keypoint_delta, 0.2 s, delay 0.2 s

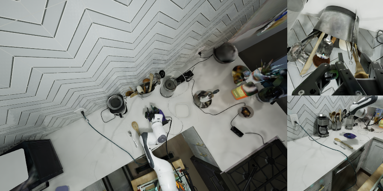R 57 1248 211, -22 62 76, -85 27 -46, 38. Camera 1516, 0 97 25, 100 0 0

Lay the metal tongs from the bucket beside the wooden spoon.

R500502506503497502496500497
